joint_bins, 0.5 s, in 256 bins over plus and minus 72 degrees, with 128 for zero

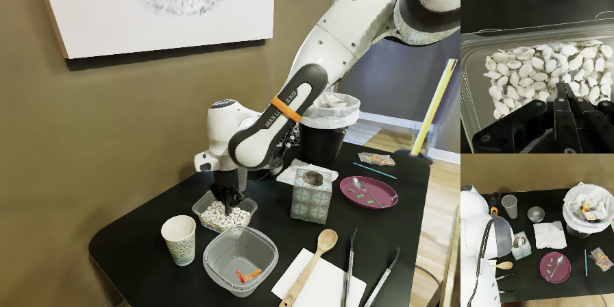R joints 3 49 17 -97 -20 142 -69, 629 209 57, 0 0 -100, -99 -14 0, 3. Camera 214 600 562, 63 -62 -47, -72 -70 -4

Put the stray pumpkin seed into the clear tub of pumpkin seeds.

128 128 128 128 128 128 128 64
